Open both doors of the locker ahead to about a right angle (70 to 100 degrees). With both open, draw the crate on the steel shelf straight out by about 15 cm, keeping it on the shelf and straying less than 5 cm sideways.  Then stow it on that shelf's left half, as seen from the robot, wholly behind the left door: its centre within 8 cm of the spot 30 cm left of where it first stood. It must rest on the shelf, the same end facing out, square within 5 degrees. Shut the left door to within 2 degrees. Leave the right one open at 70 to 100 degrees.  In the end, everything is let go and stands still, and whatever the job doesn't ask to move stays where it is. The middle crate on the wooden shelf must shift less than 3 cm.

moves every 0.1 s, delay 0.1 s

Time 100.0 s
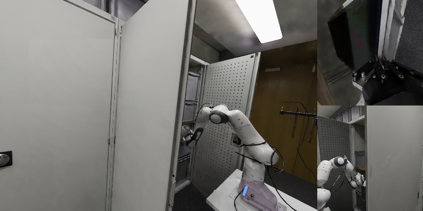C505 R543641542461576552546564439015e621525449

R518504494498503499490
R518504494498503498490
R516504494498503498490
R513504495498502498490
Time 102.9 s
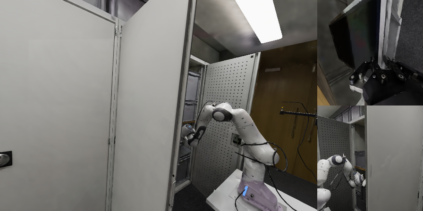C505 R549636539463577552545563437038e626519446

R560484518495504497500
R570490533494505496500
R575495545494506496500
R575498549494506496500
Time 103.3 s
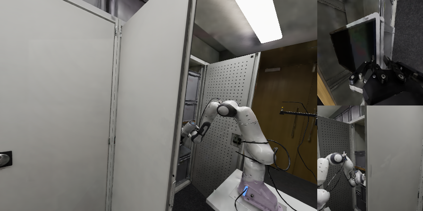C505 R564632545469581550543559431038e638513451

R567504549498496500500
R557511545502487503500
R539513533503486504500
R532520536505482507500
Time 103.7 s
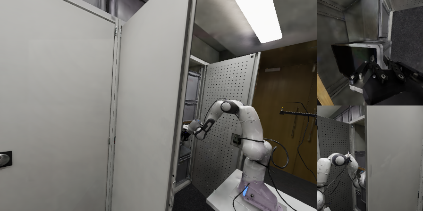C505 R586631561470583548546556431038e655511463

R527527539507478509500
R520532548509478512500
R515535557510480515500
R497541565513490519500
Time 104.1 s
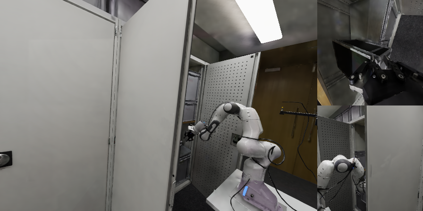C505 R598634571460579546557561445038e671518476

R479545568515499522500
R459545563514503521500
R445544557513503517500
R440535553510499512500
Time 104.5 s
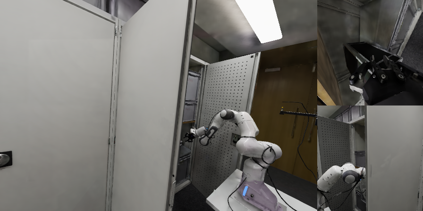C505 R598642590446564555546577455038e675536491

R445526553508496508500
R453520554506494506500
R458518553504493505500e532602523
R464517552502496506500
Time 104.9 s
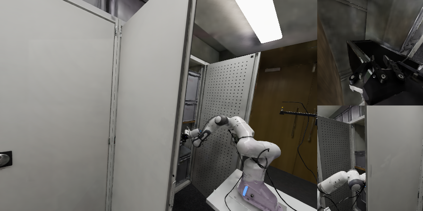C505 R580646602440558555544582463038e670555499

R468519550502498506500
R468523544502500506500
R464530537501501505500
R461534528500501504500
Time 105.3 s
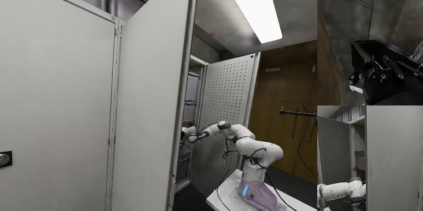C505 R572642616436555554543583466038e677574502

R460533523
R467533517
R473532511
R482531505e462525490
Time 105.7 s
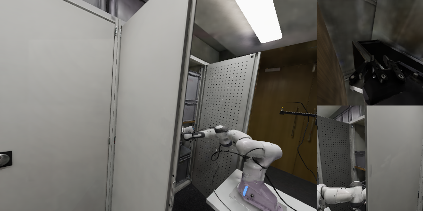C505 R564643624434553554541585467038e669587501

R487529500e472517492
R490526496
R491523494
R491524493
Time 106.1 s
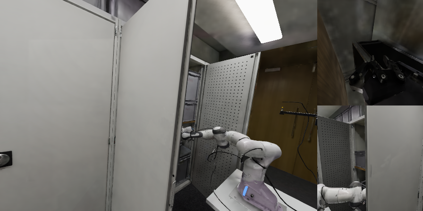C505 R562645626434552554540585466038e663591500

R491524492
R491520493
R493513496
R497505499
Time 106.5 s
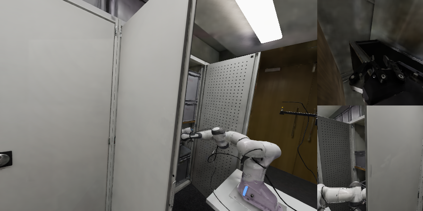C505 R560650624435554554541584465038e661592499

hold
R502498502
R502498501
hold
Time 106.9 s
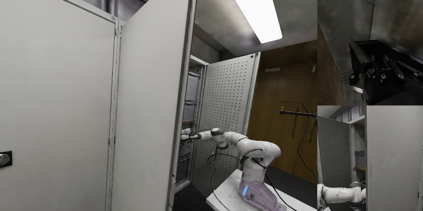C505 R560651625435553555541585466038e660593499

hold
R499499498
R499499498
hold
R499499498
R499499498
R495499495
R491499492
R486499488
R483499486
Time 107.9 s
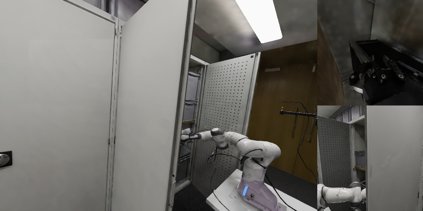C505 R559651624435553555540585466038e659593499

R481498486
R481496486
R481495485e490481501
R479496483e489480500
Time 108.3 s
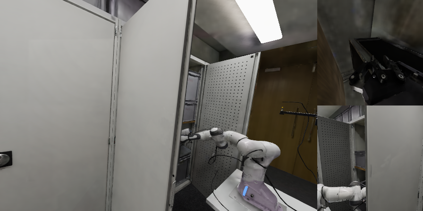C505 R554650621435553555539585465038e657592498

R476496480
R469494475
R464494471
R460495468499497500500
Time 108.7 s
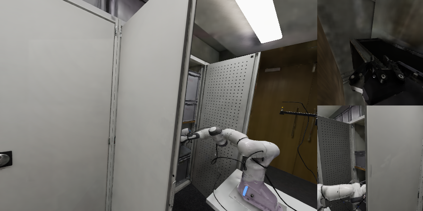C505 R552649620437553557539585465037e655588498

R459496467499496500500
R459496467499496499500
R459496467499497500500
R459495467
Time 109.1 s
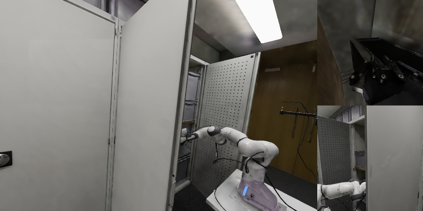C505 R545649615437553556540585465037e651586498

R456495465
R500500500500500500500
R500500500
hold
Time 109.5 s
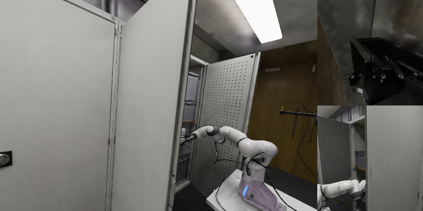C505 R542648613437553557540585465037e648584497

hold
R497502497
R495502495500498500500
R493502494500497500500
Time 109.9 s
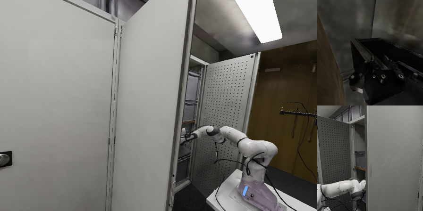C505 R542648613437553557539585464037e649584497

R491503492500496499500
R491504492500496499500
R489504491500496499500
R489504491499496499500
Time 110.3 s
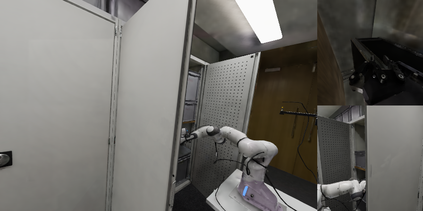C505 R542647613436552557539585465037e649585497

R489504491499496499500
R490504491499496498500
R490504491500497498500
R490504491500497498500
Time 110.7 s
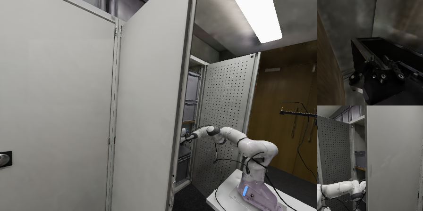C505 R542647613436552556539585465037e649585497

R490504491500497498500
R490504491500497498500
R490502492
R491501493
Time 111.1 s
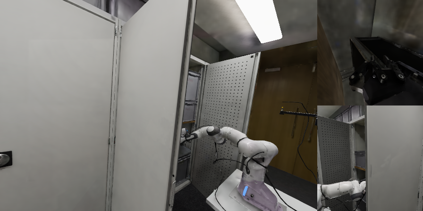C505 R541648612436553555541585466037e649585497

R493500495
R494499496
R494499496
R494499496
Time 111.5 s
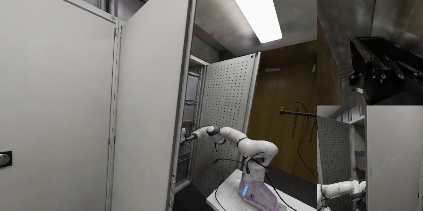C505 R541649611435554554542584466037e649585497

R494498497
R495498497
R496498498
R497498499
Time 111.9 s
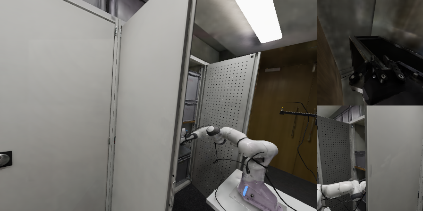C505 R540649611435554554542584466037e649585497

R498498500
R499498500
R500498501
R501498501
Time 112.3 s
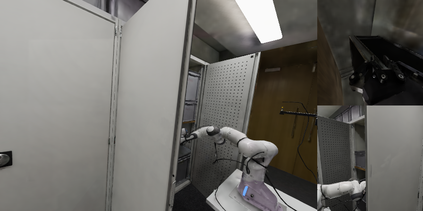C505 R539649610435554554542584466037e649585497

R501498502
R501498502
R501498502
R501498502
R501498502
R501498502
R497498499
R493498496
R488499492
R484499489
R478499484
R474499481
R471499479
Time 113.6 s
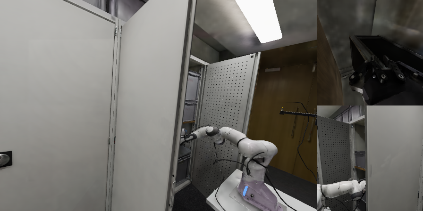C505 R535649607435553554542585467037e646585496

R470499478
R470499478
R500500500500500500500
R500500500
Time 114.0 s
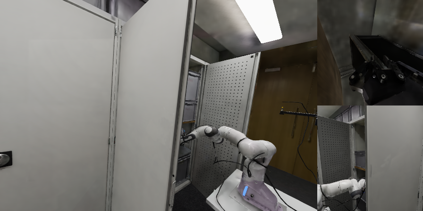C505 R529648603435554553542584467037e643584494

R508499506
R509499507
R507500505
R505502503500501500500
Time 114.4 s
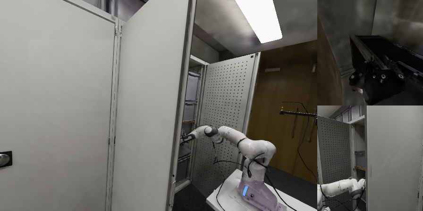C505 R528648603434553553542585467037e642584494

R502503500
R500503499500502500500
R498503497
R497503496
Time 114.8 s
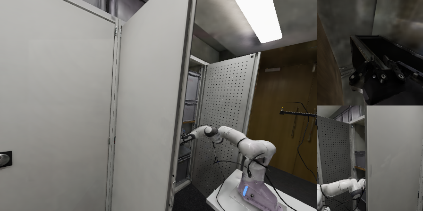C505 R528648603434553554542585467037e642584494

R497502497
R498501498
hold
hold
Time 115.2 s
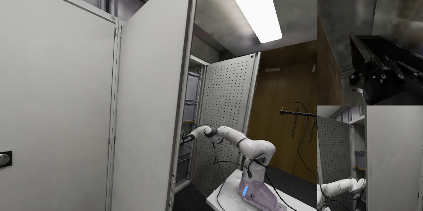C505 R527648602435553554542585467037e641584493

R496500496
R492500493
R486500489
R480500485
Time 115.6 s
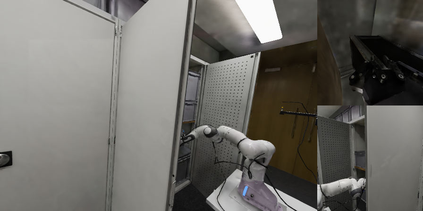C505 R527649601435553554542585467037e640584493

R475499482
R472498480
R471497480
R472497481
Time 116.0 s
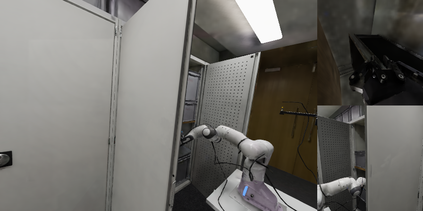C505 R520649596435554554542584467037e635584490

R474497483
R476497485
R477497486
R477497486
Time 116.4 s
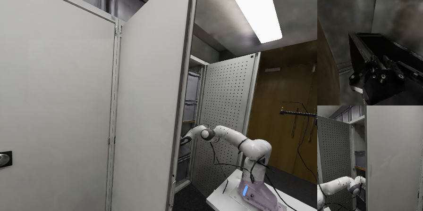C505 R511650589435554554542584467037e629585486

R476496487
R475496487
R475497487
R478498490500503501500
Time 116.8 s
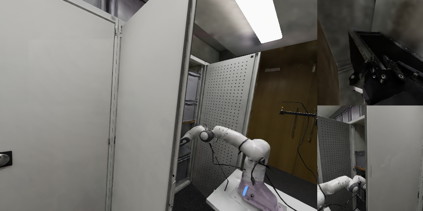C505 R503649582435554553543584467037e625585483

R483498495500503502500
R487499498500503502500
R491499502500503502500
R494500504
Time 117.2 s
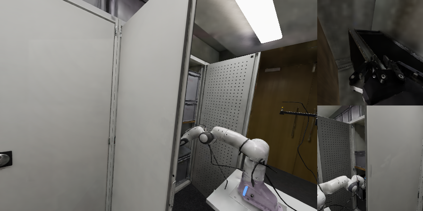C505 R496649577434554553542584466037e621587479

R495500505
R498500506
R497500505
R497501504
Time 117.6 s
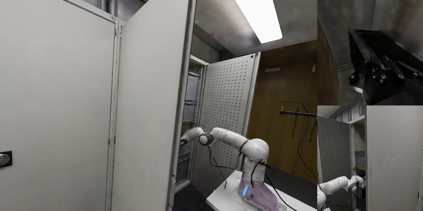C505 R494649576434554553542584466037e620590478

R496501504
R497501504
R499501505e497514494
R502501507
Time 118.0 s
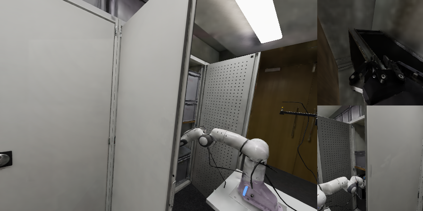C505 R492649574435554553541584466037e619592476

R503501508
R504501508
R505501508
R505501509
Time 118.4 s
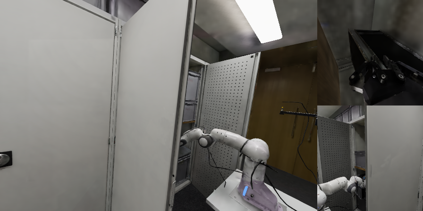C505 R491649574435554554540584465037e619592475

R505501508
R505501508
R505502506
R505503505
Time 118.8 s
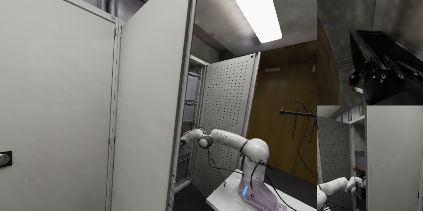C505 R492648575435552554540585466037e619594475

R504504503
R504505502
R504506502
R504506502
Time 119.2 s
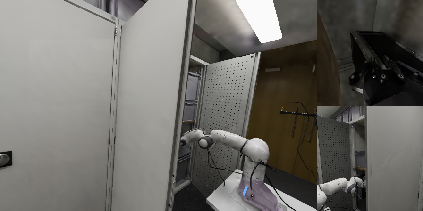C505 R492647576434552555540586466037e619595475

R504506502
R504505501
R503503501
R501502500
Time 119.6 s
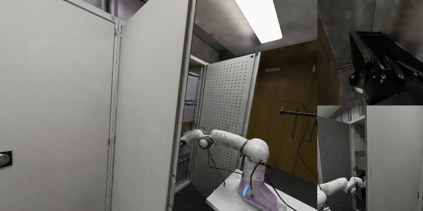C505 R492648576435553555540585466037e619595475

hold
hold
hold
hold
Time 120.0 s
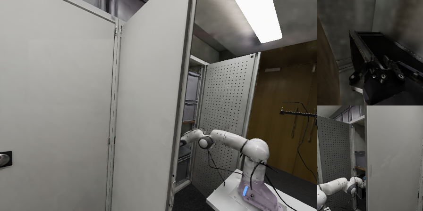C505 R493649576435553555540585465037e619595475

hold
R507500497
R514499495
R531496488
R545492483
R555489472498500498500
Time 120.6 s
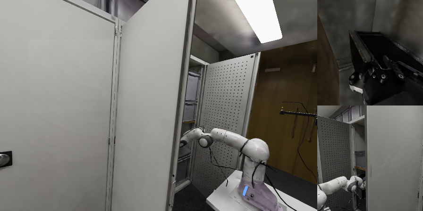C505 R495650575434550555539586468037e618588476

R565492463495502496500
R576509444489504490500
R587530426484505486500
R593540410482505484500
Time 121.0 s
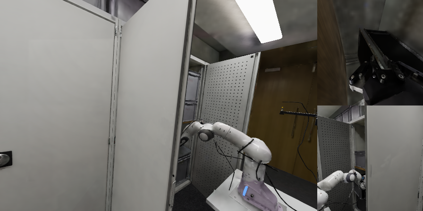C505 R498635569429544555537590476037e614568472

R598541398481505483500
R600538391482506483500
R600534388482506483500
R599531387484506484500e515416434
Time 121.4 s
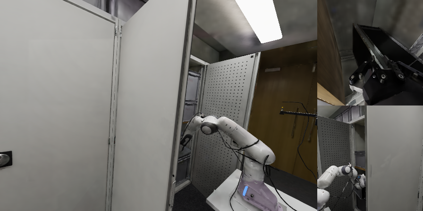C505 R507637549432554551544584470037e612549459

R596528390486505485500
R584521396488504486500
R564504405491502490500
R525487423494502495500
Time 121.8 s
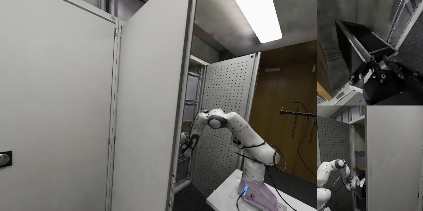C505 R525647519442569545555573459037e613532442

R496479437497502498500
R476480456
R464483471
R463486484
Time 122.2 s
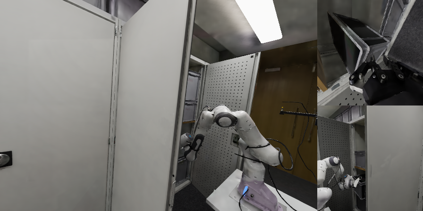C505 R524645498445572542558569456037e614525429

R464487495
R472490502
R478493506
R486496508
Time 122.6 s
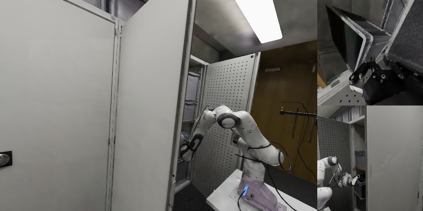C505 R515642492445573541558568456037e614526424

R491497509
R494496509
R495496508
R496496506
